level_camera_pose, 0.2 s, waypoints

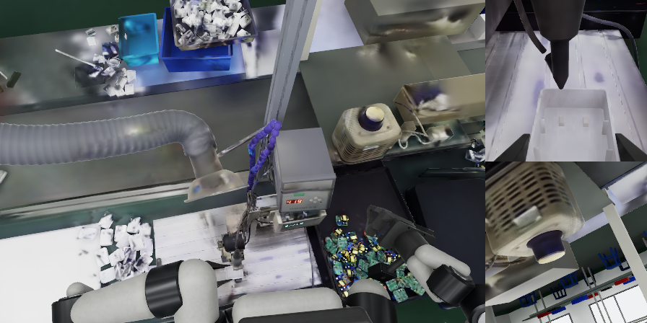R 330 701 206, -4 64 76, -89 -37 26, 89. L -45 1004 120, 98 12 17, 18 0 -98, 37. Camera 1063, 0 90 44, 100 0 0
R583675301496564576411463526089 L489751280598512517518500402037

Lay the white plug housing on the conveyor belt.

L489751280598512517517500401000
